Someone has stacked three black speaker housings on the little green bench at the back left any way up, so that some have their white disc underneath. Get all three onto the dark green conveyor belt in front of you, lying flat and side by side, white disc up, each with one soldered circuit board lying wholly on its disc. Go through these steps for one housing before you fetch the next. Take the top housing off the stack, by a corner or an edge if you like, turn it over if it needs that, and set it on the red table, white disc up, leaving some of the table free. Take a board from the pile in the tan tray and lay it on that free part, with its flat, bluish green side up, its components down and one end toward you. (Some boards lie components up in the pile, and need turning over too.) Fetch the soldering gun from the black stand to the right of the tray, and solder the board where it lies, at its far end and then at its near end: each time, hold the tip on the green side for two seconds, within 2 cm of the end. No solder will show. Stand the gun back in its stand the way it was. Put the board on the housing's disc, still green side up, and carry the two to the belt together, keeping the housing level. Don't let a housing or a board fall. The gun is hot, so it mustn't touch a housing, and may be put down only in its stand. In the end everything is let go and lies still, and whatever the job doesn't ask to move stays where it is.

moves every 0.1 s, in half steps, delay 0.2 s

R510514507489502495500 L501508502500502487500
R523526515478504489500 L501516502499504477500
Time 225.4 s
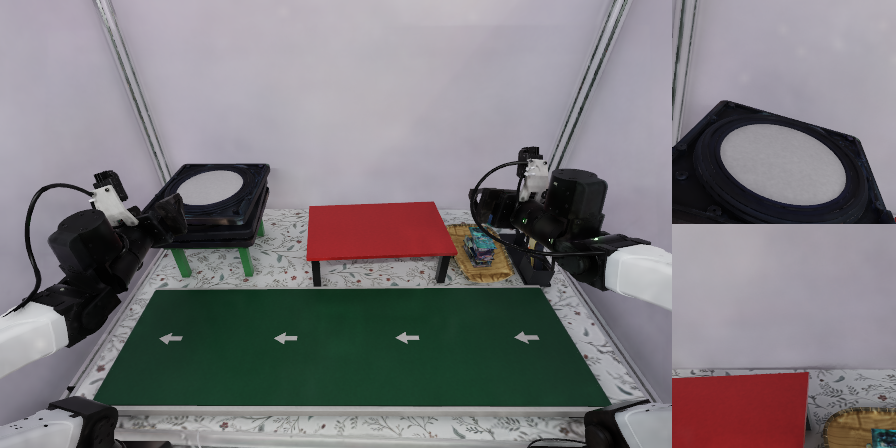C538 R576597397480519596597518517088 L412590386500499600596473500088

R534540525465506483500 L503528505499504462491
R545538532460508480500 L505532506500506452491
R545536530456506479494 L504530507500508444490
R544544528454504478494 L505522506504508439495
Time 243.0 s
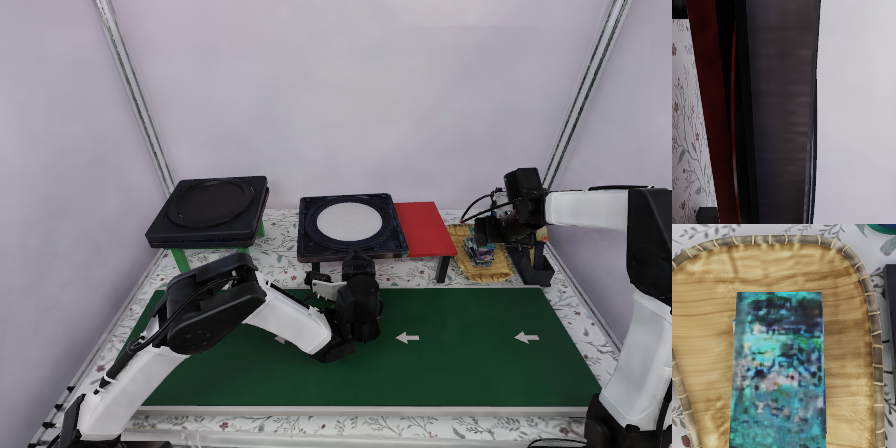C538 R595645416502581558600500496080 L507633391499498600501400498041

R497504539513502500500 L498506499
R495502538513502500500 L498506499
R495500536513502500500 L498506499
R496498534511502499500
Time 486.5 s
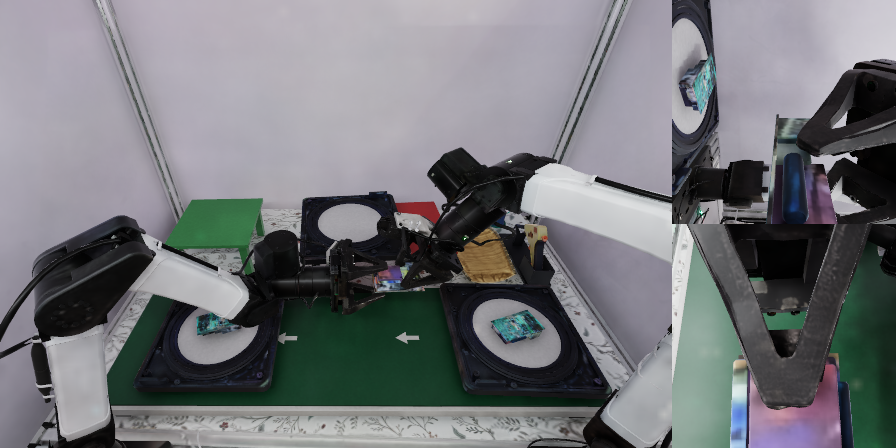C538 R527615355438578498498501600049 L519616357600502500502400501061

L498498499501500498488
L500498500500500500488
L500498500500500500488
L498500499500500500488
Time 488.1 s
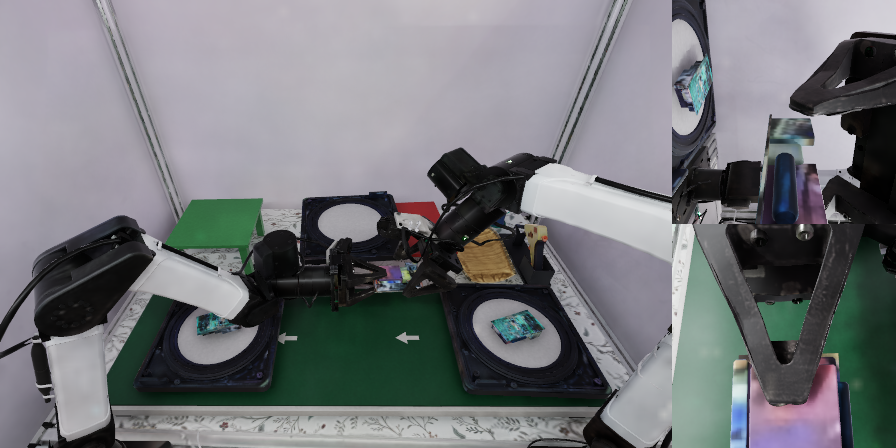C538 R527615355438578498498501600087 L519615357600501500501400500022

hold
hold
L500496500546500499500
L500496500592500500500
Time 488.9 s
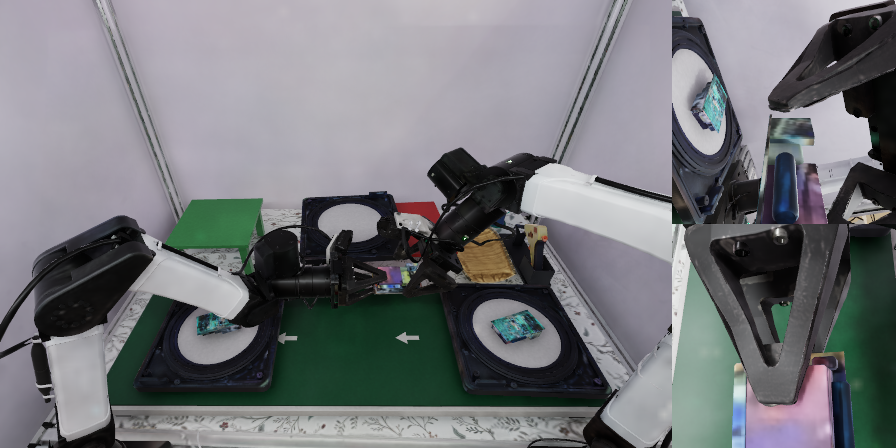C538 R527615355438578498498501600088 L519616357600503500503406465022

R501502496 L500496500668500502500
R501502496 L500496500670500503500
R501502496 L498496499670502503500
R501504496 L498496499670502503500
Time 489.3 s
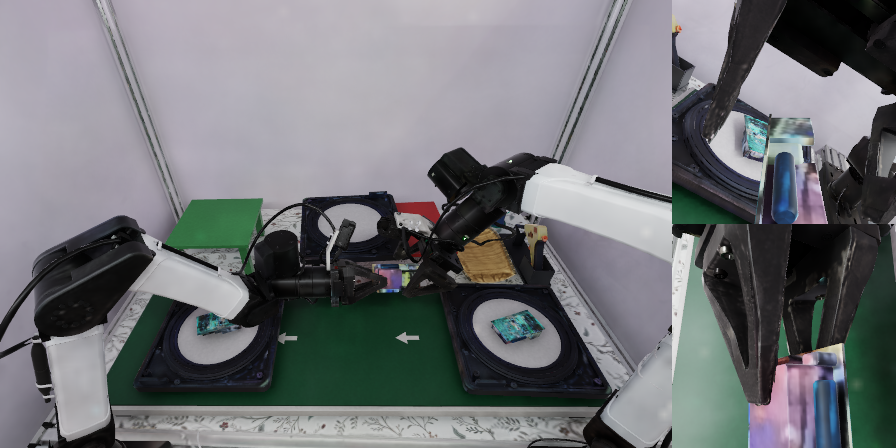C538 R527614355438578498498501600088 L519615357600505502504456410022

R501504496 L498496499670502503500
R501506498 L501498498670502503500
R501506496 L501498498670500503500
R501508498 L501498498670500503500
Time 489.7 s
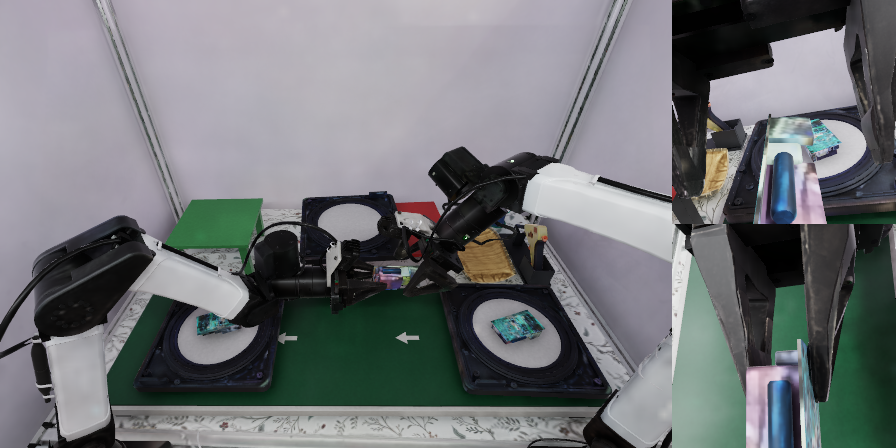C538 R527614355437578499498500600088 L519615356600505504502541409022

R501508496 L500498500670500503500
R501506498 L498498499670502503500
R501504498 L500498500625502502500
L500498500579500501500
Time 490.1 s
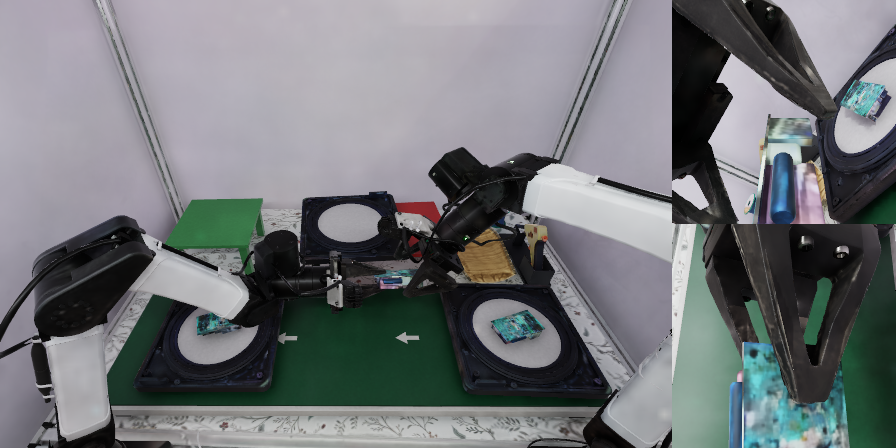C538 R527614355438578498498501600088 L519616356600504506499590457022

L500498500540500499500
L500498500519500499500
L500498500511500499500
hold
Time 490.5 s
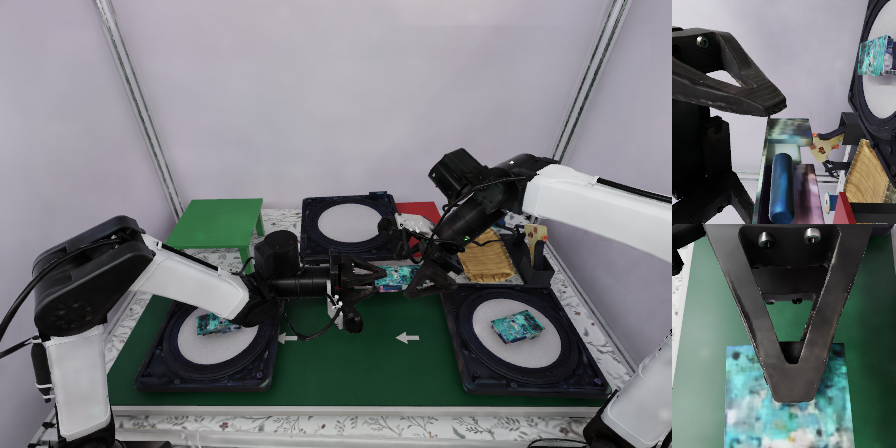C538 R527615355438578498498501600088 L519616355600503506497600496022

hold
hold
hold
R498502499500500500494
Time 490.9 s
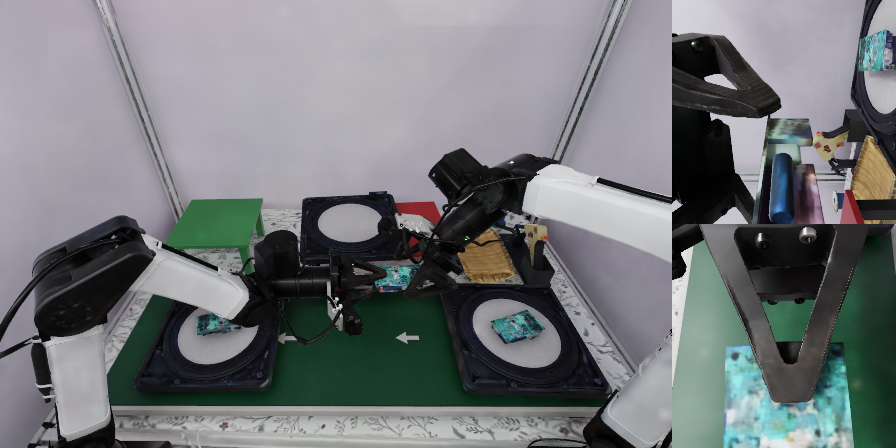C538 R527615355438578498498501600088 L519616355600503506497600500022

R498500499500500500494
R498500499500500500488
R500500500500500500488
R499500502500500500488
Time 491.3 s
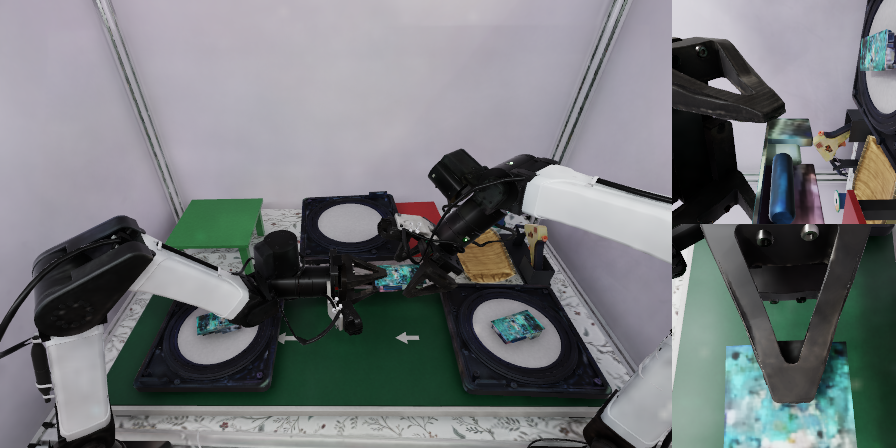C538 R527615355438578498498501600081 L519616355600502506498600501022

R499500502500500500488
R499500502500500500488
R499500502500500500488
R499500502500500500488
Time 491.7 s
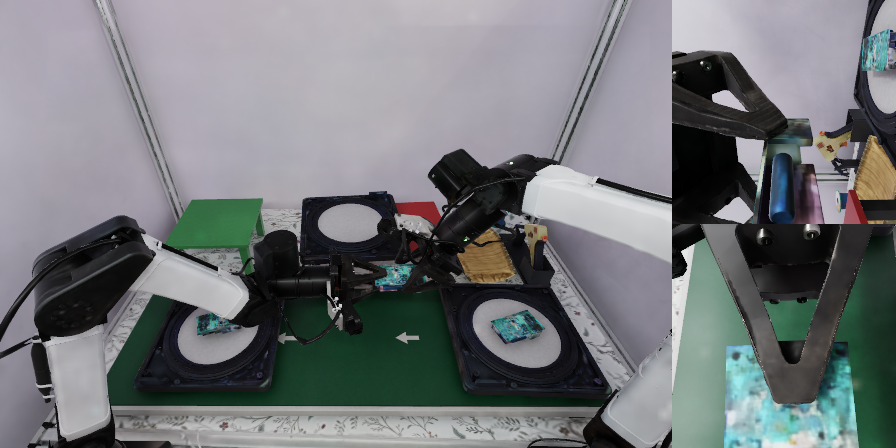C538 R527615355438578498498501600063 L519615355600502506498600501022

R500500500500500500488
R500500500500500500488
R500500500500500500488
R500500500500500500494
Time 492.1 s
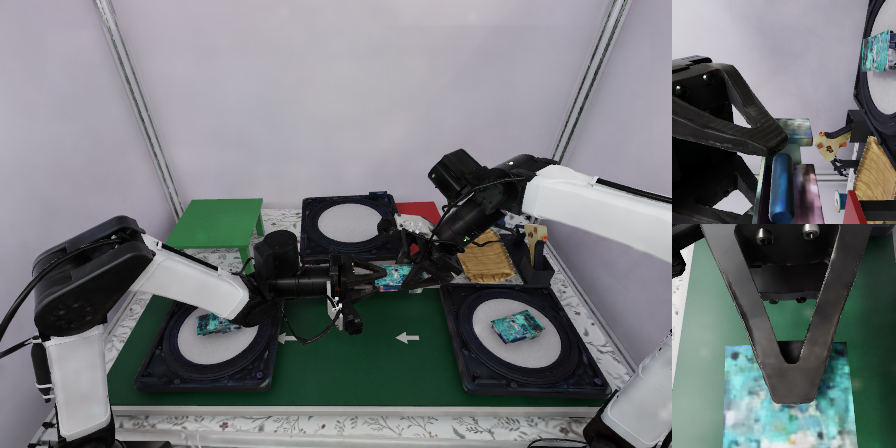C538 R527615355438578498498501600050 L519615355600502506498600501022

R500500500500500500494
R500500500500500500494 L500502500498500499540
R500500500500500500504 L500502500498500499540
L500502500498500499531
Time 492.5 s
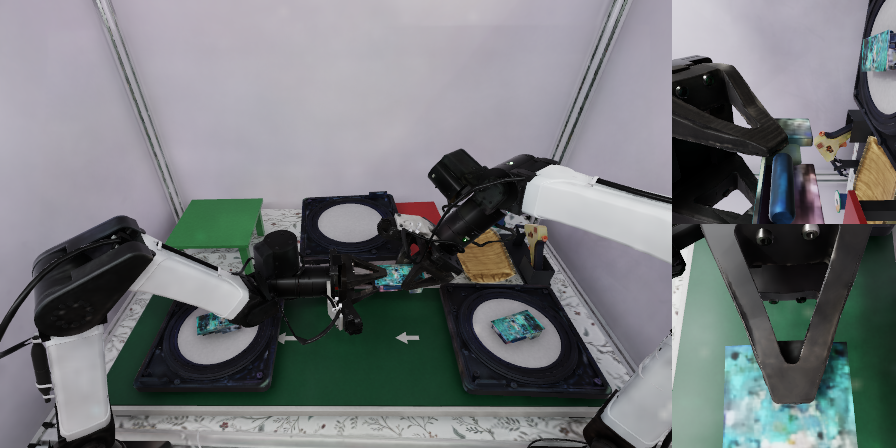C538 R527615355438578498498501600049 L519615355600502506498600500027

L500504500
L500506500
L500506500
L500506500
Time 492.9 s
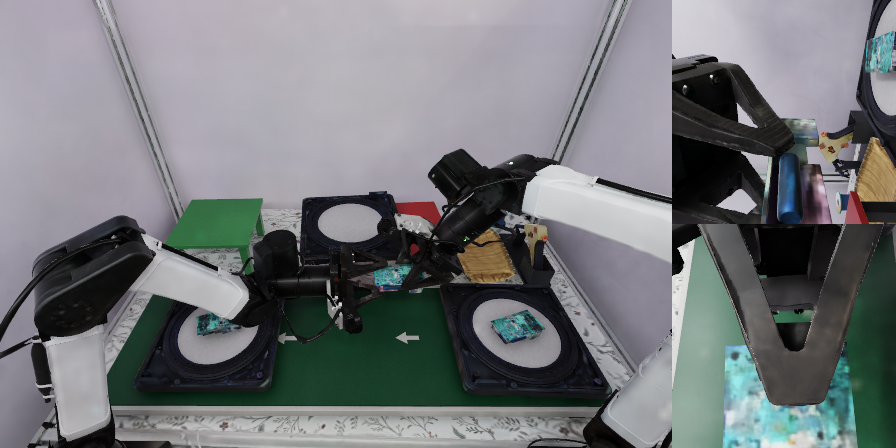C538 R527615355438578498498501600049 L519615355600501506499600500063

L500506500
R520500502 L479506500
R539500501 L461506499
R553502518500512500500 L439506501499494502500
R562502531500522500500 L425492505502488499500
R551500545500534500500 L434470512506472493500
R539502558500544500500 L449462518509460492500
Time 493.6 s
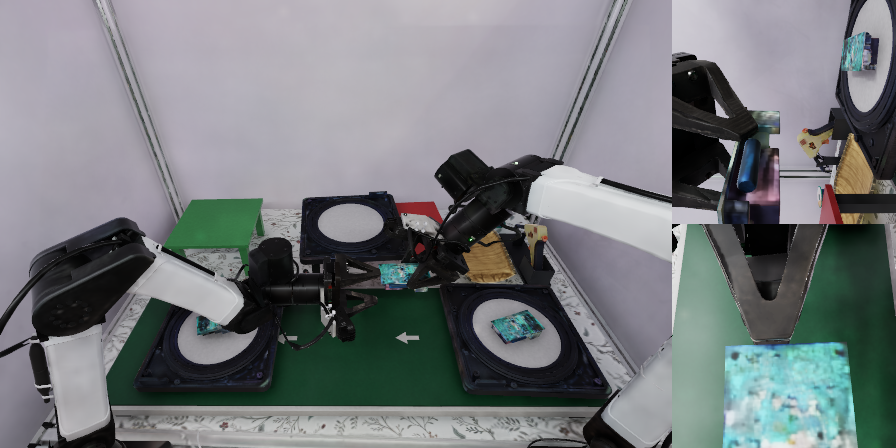C538 R531616357438579500502501600049 L515620355600506508495600496063

R531506572500552500500 L463472525508450494500
R530508582500558500500 L470482531507444496500
R532506587502562501500 L472488529506440495500
R533506591502562499500 L469488535506438495500
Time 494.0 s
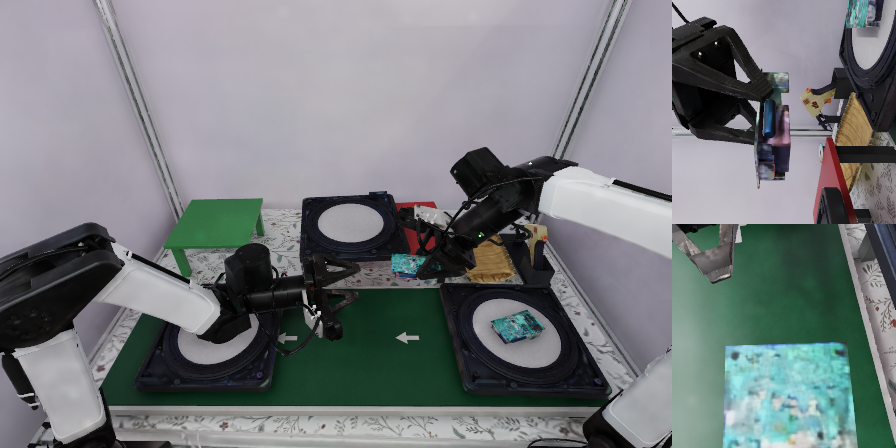C538 R536617364440579511520502598049 L507619357597505525496600497063

R535510592502564499500 L469488541507436496500
R534512596501564498500 L472486546508434494500
R535516598501566498500 L479492550508434494500
R535518600499566498500 L485506552507434496500
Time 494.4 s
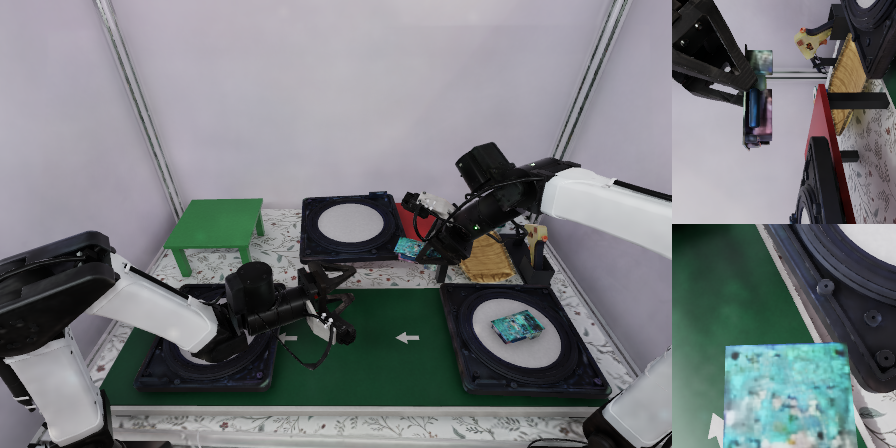C538 R540617374445579527545501589049 L506621359587506549495600497063

R537510601502566499500 L494522557505434497500
R537500605506568502500 L503520561506432495500
R537492607508568502500 L507508561509432492500
R536488609510568501500 L506504558509434490500
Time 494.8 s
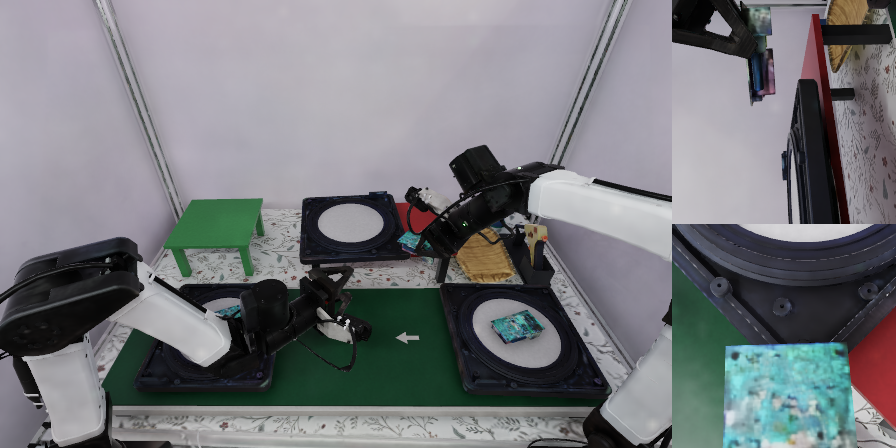C538 R543622385457582538568502573049 L505627364569507572494600497063

R538488610508568500500 L502506555509434492500
R539490606508568500500 L500510554508436494500
R542492604508568500500 L500510548508440494500
R545494601508568500500 L499510539507446496500
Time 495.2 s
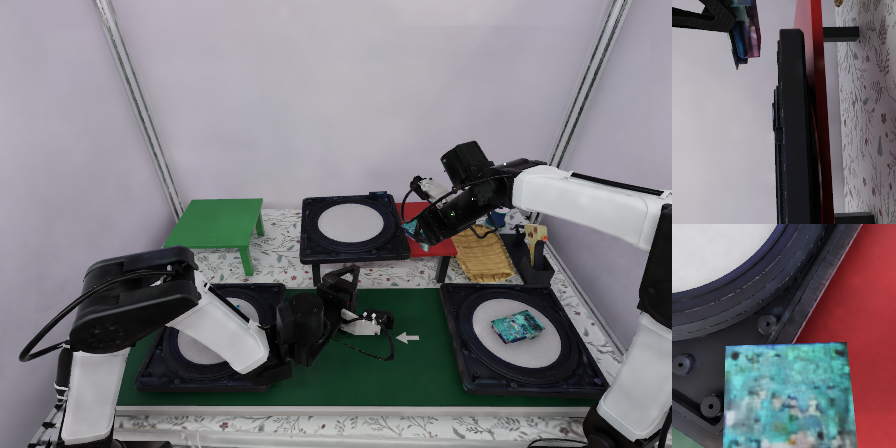C538 R546623398469582548586502552049 L509632372546504589496600498063

R546498597507568498500 L493502525505462497500
R548504592507566498500 L492494512504476499500
R543504565505550497500 L492486506504488501500
R541518544503540497500 L499482504504494501500
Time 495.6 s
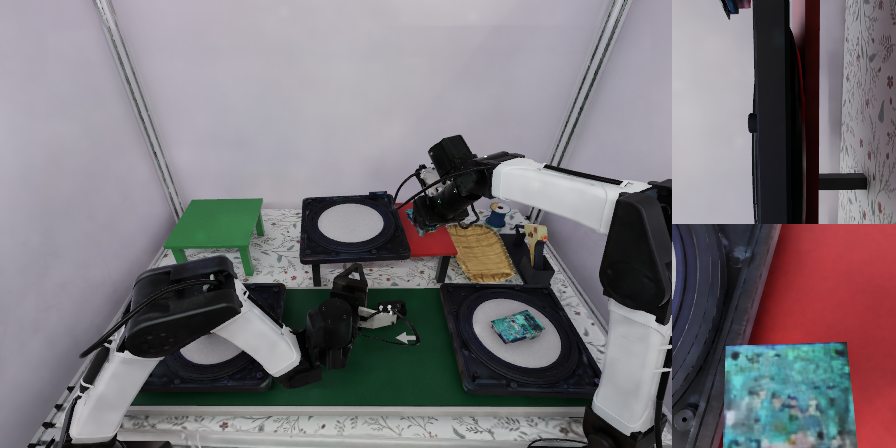C538 R548624411484581556597501526049 L510636377524501597498600499063

R539524530501532496500 L506484502
R531518528503524497500 L506484502
R526524524503518497500 L506486500
R524520524505514497500 L504492499
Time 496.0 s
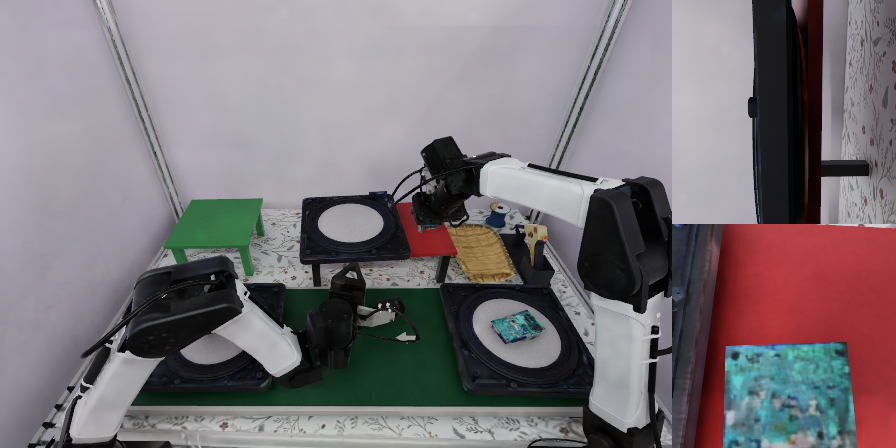C538 R551627417493581558599501511049 L509635378520501598497600500063

R522520523507512498500 L504496499
R521522519506512495500 L502496499
R522524517504510495500
R520524516504510495500
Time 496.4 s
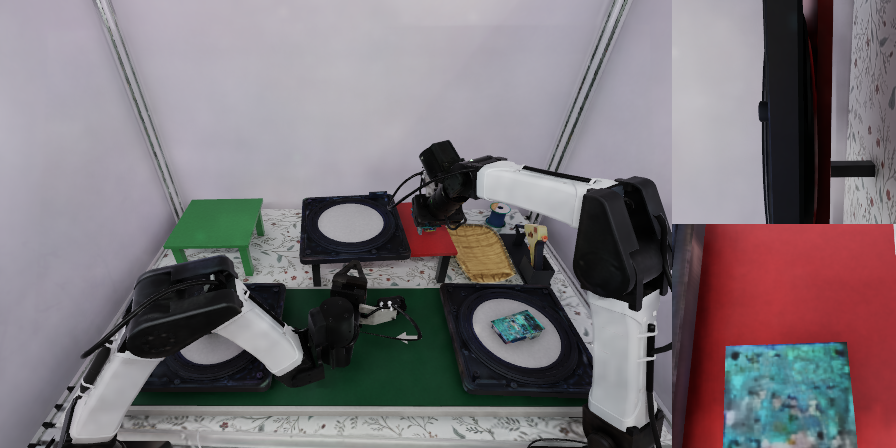C538 R552630418494581558600502508049 L509634378520500598497600501063

R520528516504508495500
R521532515504508495500
R520528516504508495500
R518520516504508495500
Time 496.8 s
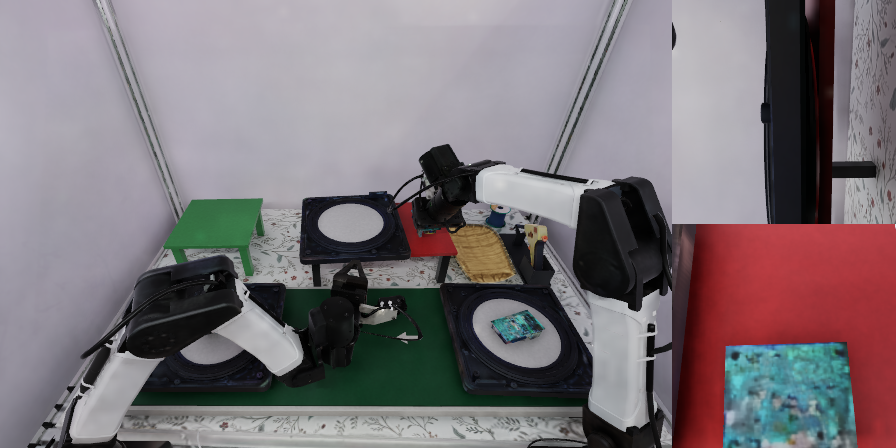C538 R552632418495581558600502507049 L509634378520500598497600501063

R518514518504508495500
R520512516504508495500
R521512515504508495500
R521512515504508495500
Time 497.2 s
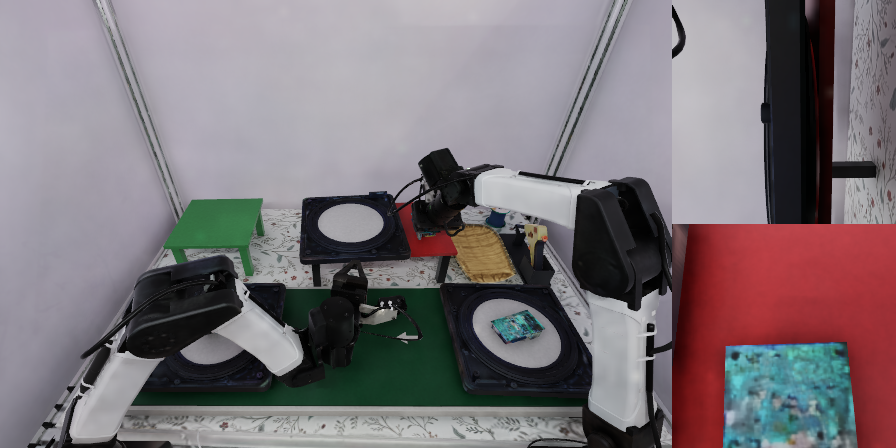C538 R552633418495581558600502507049 L509634378520500598497600501063

R519512514504508495500
R517510511501508496500
R514508508501506496500
R509502505
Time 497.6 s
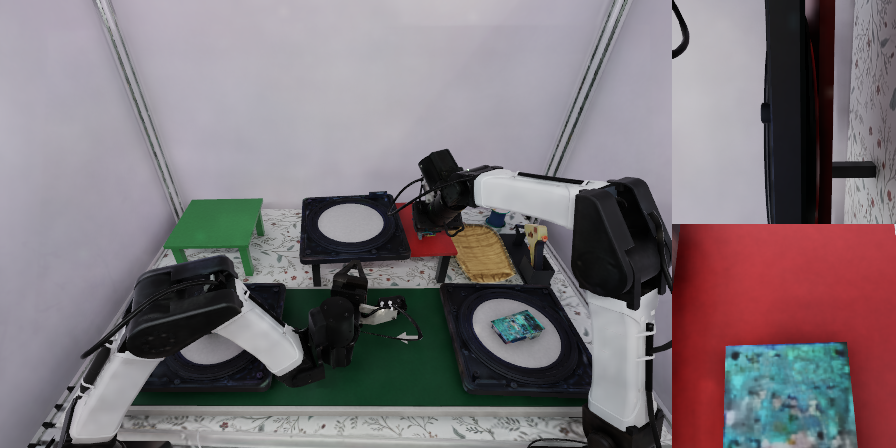C538 R553634419496581559600500505049 L509634378520500598497600501063

R501498502
R498496499
hold
hold
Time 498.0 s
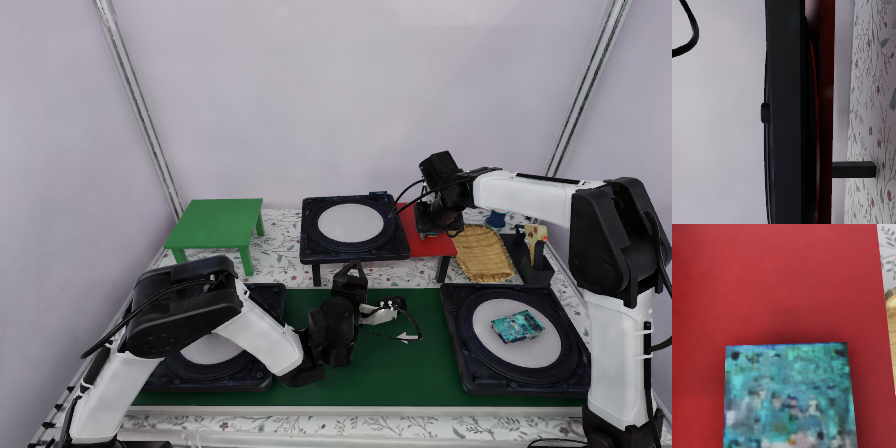C538 R555635420499580559600499503049 L509634378520500598497600501063

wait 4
R498498499499500502530
R498498499499500502530
R498498499499500502521
hold
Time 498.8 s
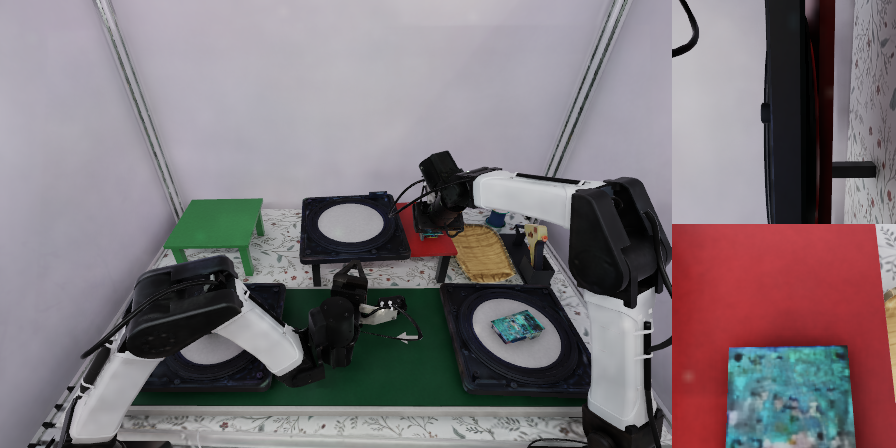C538 R555635420499580560600499503067 L509634378520500598497600501063

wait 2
R498480493
R498462487
R497442480
R498420479
R506402475
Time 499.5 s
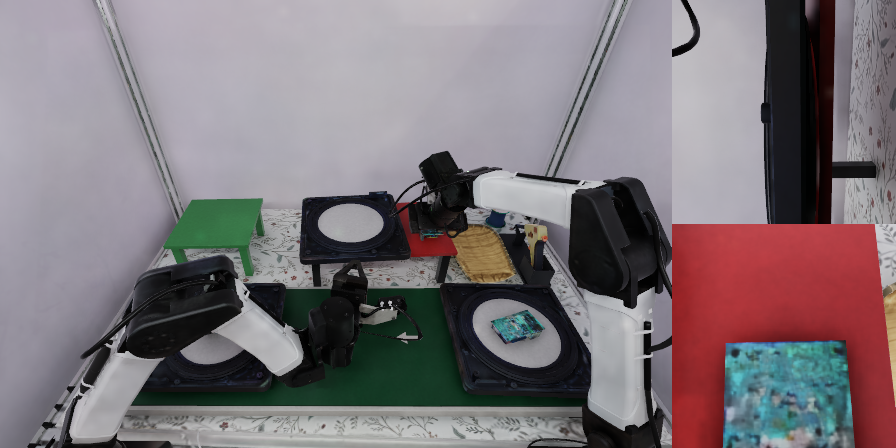C538 R555635419500582558600499502078 L509634378520500598497600501063

R512392468
R539414466506500502500
R566442468506500500500
R571468473
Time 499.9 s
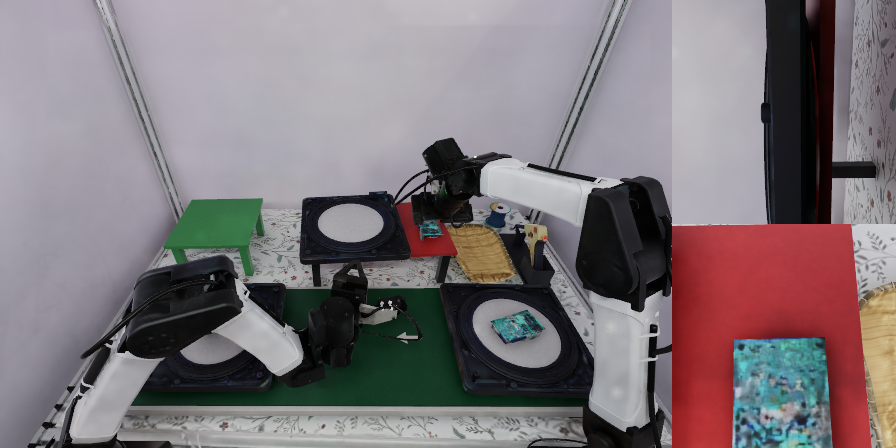C538 R556626417500581559600499502078 L509634378520500598497600501063

R584492477502500499500
R579496486506498500500
R567496487506494500500
R570486490511494499495
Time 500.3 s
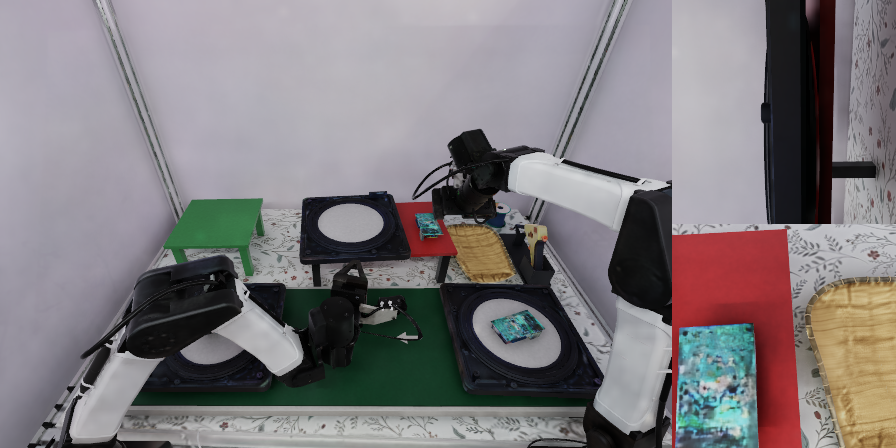C538 R567622413502581559600500498078 L509634378520500598497600501063

R571480492515492500495
R565482492513492500500
R571484492513492500500
R571484494513492500500
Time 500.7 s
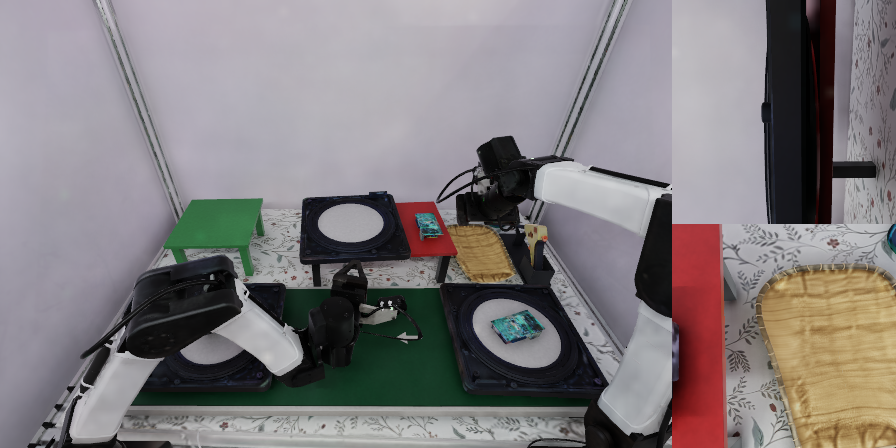C538 R582624410504580560600500495074 L509634378520500598497600501063

R563488492513492500500
R567488491511492499500
R567486493513490500500
R562488494513490500500
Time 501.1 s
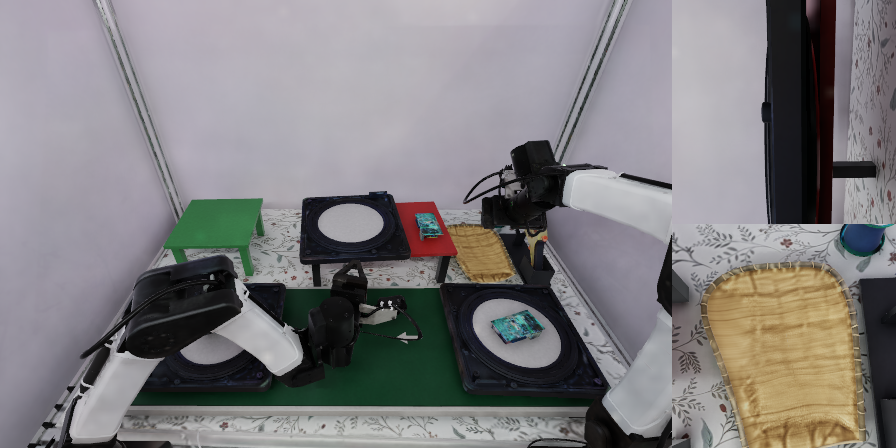C538 R593625409505579561600500492074 L509634378520500598497600501063

R569490492513490498495
R567488491513490498495
R559486492513488498500
R564488494513490498500
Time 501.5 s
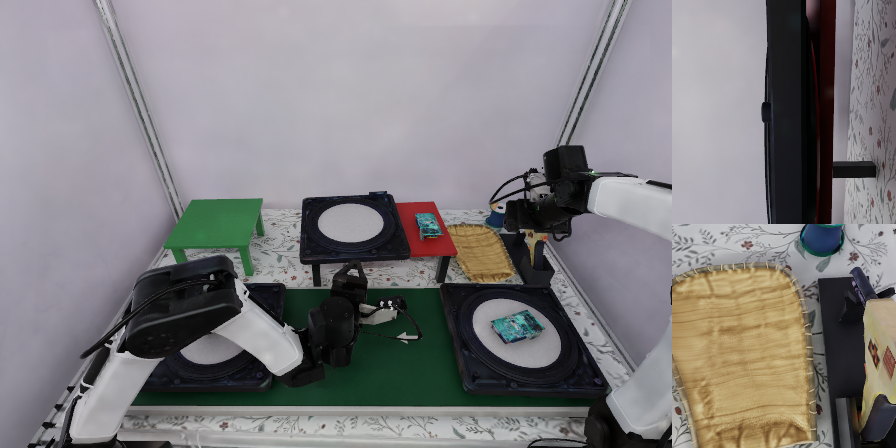C538 R606626407506577563600500491070 L509634378520500598497600501063

R566492497511490497500
R549492498511488497500
R539506510509488497500
R527524521509488498500
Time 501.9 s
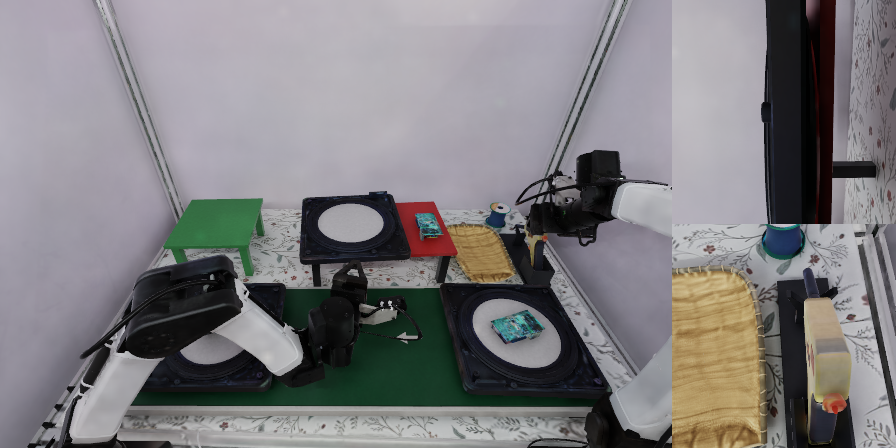C538 R619626405507576565599501489069 L509634378520500598497600501063

R514536529507488498500
R506550535504488499500
R502552534502490499500
R497544537504490499500
